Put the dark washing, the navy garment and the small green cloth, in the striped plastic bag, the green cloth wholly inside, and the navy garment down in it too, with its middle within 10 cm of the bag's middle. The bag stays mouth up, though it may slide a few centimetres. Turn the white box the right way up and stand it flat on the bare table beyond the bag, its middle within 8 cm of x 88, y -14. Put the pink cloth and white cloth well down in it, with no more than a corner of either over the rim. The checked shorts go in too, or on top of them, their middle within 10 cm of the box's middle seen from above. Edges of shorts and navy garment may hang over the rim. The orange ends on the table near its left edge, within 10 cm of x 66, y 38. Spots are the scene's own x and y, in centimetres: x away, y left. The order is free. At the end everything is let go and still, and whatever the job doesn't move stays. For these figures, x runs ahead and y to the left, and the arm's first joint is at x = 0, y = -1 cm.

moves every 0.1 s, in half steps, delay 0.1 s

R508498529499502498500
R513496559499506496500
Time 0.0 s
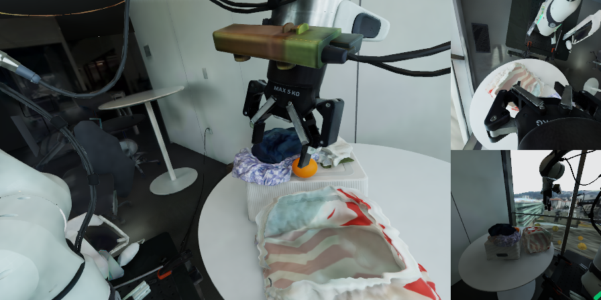C523 R511539330472596504438479575088e413458306

R520494586498508494500
R529492602498512492500
R533490605498512492500
R535488603498514492500
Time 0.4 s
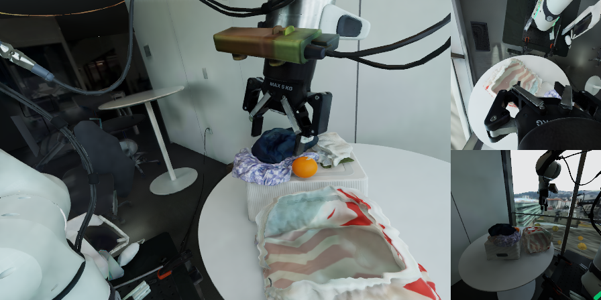C523 R512539341475597504439481577088e414458308

R537488602498514492500
R537488602498514492500
R537488602498514492500
R537488602498514492500
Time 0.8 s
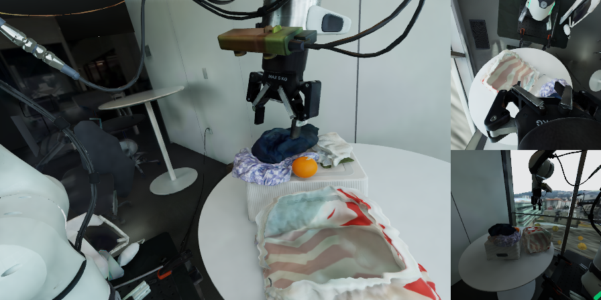C523 R515538355479598503442485580088e418458311

R537488604500514492500
R537488604500514494500
R537488604500514494500
R537488604498514494500
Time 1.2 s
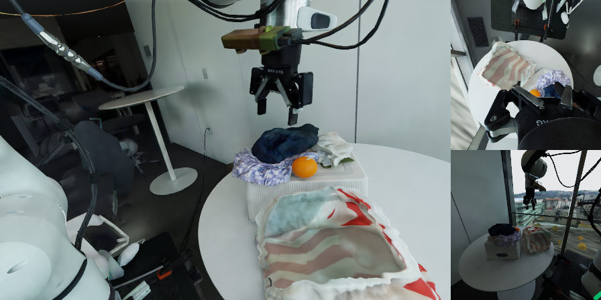C523 R519537369483598503446488583088e422459316

R538488606498514492500
R538488608498514492500
R538488608498514492500
R538490606498512492500
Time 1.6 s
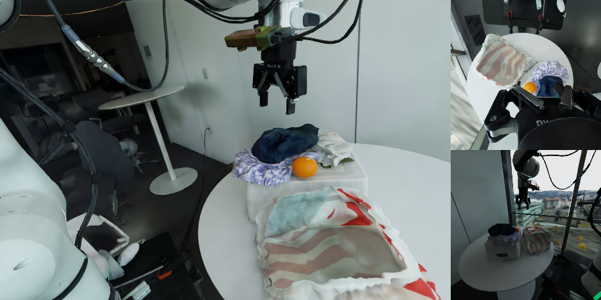C523 R522536384486599503450491586088e428460321

R539490603498512492500
R541490603498512492500
R541488603498514492500
R543488602496514491500
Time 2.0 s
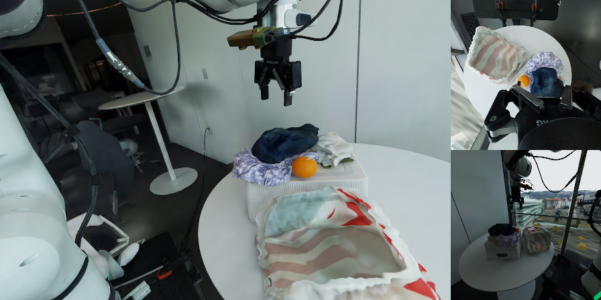C523 R525535398489599503454492588088e433463327

R543488602496512491500
R543488601494512491500
R542488599494512491500
R539490595494512491500
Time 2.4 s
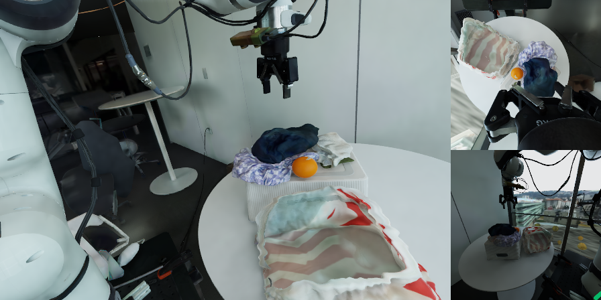C523 R529534413493600504458494591088e440467335

R535490586492512494500
R530490567492510494500
R529490555493508496500
R526490545493508496500
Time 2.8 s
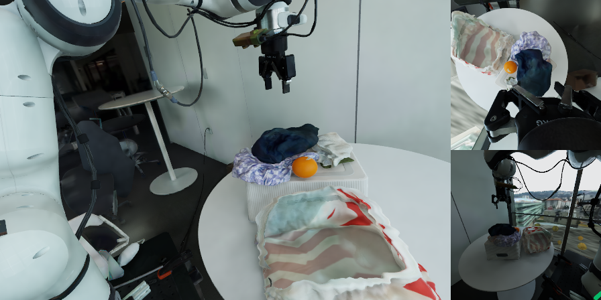C523 R532533426497600503462496592088e445472343

R522488538493508496500
R519490534493506496500
R516490529495506497500
R514492523495506497500
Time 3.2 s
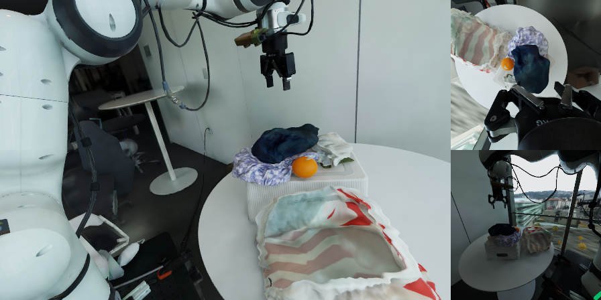C523 R534533432498600502464497593088e449476347

R513492519495506497500
R511492518495506497500
R511492520495504497500
R510494514493504498500
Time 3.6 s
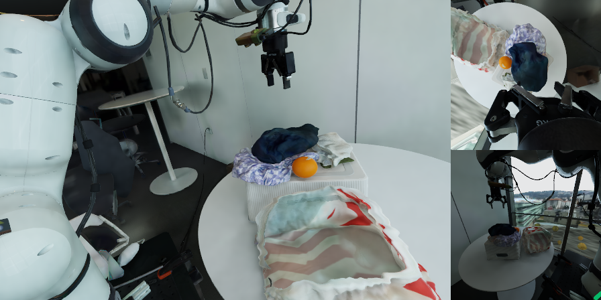C523 R536532435499600502465497594088e451479350

R508494508493504498500
R507496504495504497500
R506494500
R504494499
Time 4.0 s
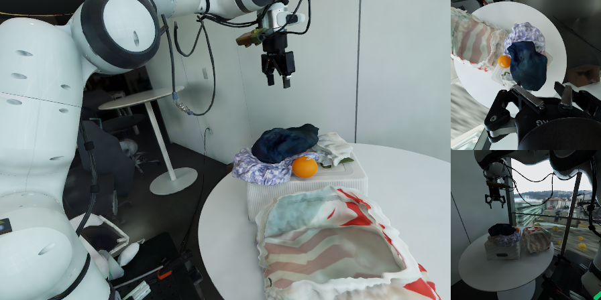C523 R536532437499600502465498594088e452481352

R503494497
R502496499
hold
hold
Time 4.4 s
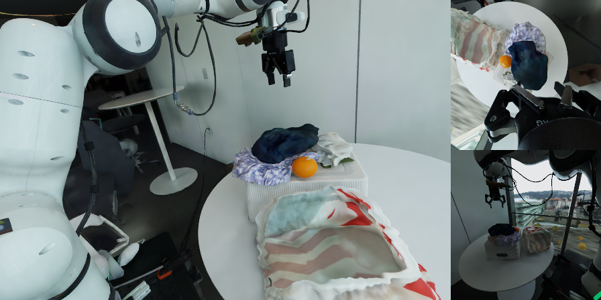C523 R536531436500600500466500594088e452481352

hold
hold
hold
hold
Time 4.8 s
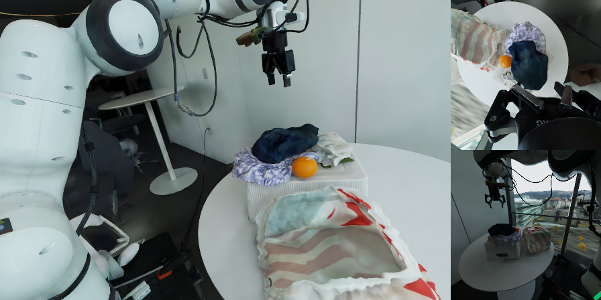C523 R537532437500600500467500594088e452482353

hold
R507528494500514500500
R514556490500530500500
R520584489500542500500
R528600487502548499500
R528604487502550499500
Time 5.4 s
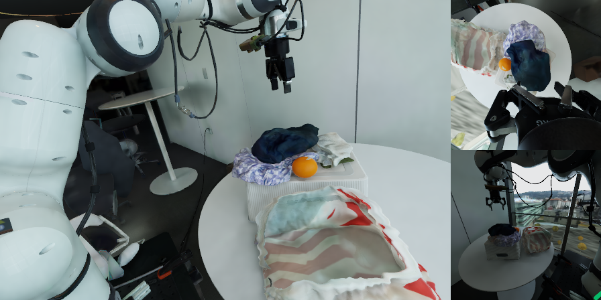C523 R538538436499600499480501598088e453482353

R526602487504552499500
R522598488504552499500
R518598489506552498500
R513598493506542500500
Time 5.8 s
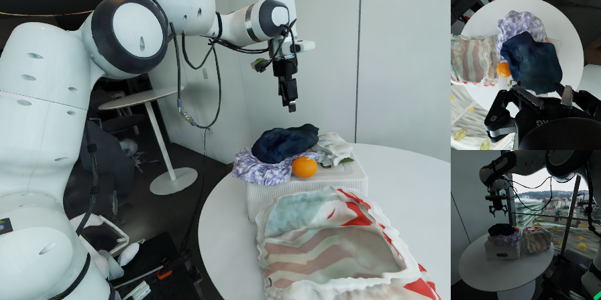C523 R543553434500600497506503600088e454484354

R507600494506534500500
R505596495506526500500
R501570498506518500500
R499560498508512500500
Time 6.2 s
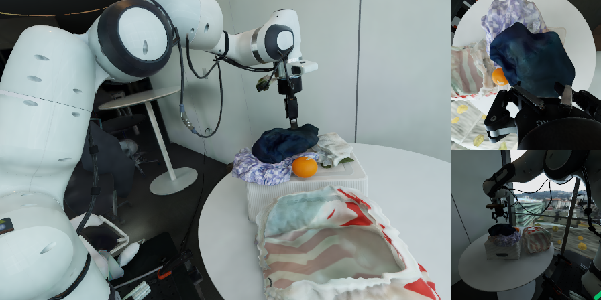C523 R545568433500600496522503598088e455486355

R498550501508508500500
R496548499508506500500
R496544499506504500500
R496540499506504500500
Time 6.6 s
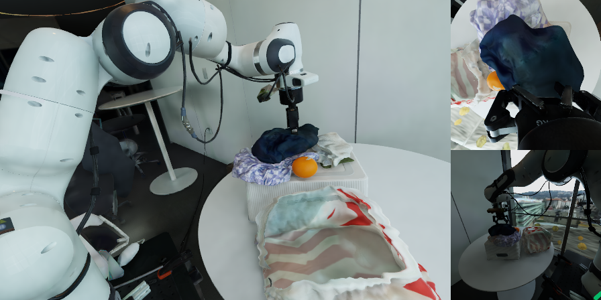C523 R545575433500600497524503597088e456487356

R496538499506504500500
R494540500506504500500
R494542500507504502500
R494542500507504502500
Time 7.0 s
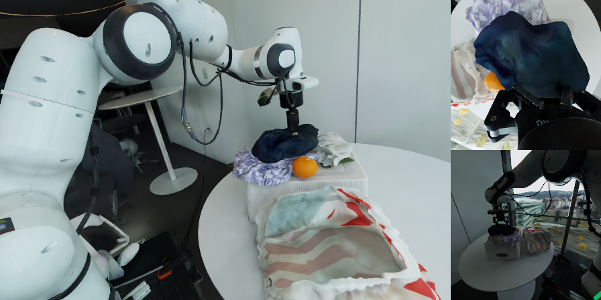C523 R545578433501600497524502597088e456487356

R496542499505504503500
R495540497504504501500
R495534497504504501460
R495528497506504500460
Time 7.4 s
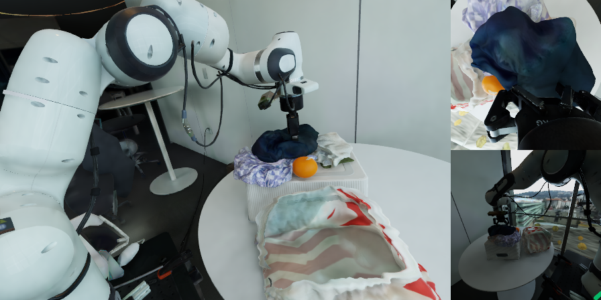C523 R545580433500600497524502597087e456488356

R495526497506504500460
R494528500505504503460
R492530500505502503460
R492530500505502503460
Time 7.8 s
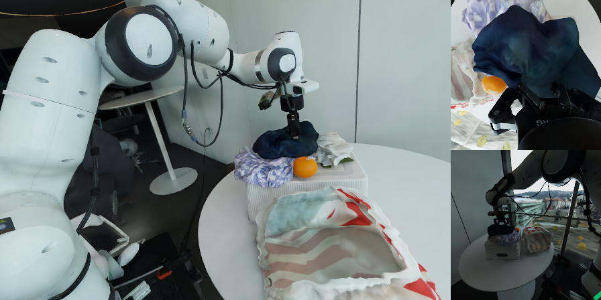C523 R546580433501600498525502597068e456487356

R492530500505502503460
R490532501505502503460
R490532501505502503460
R490532501505502503460
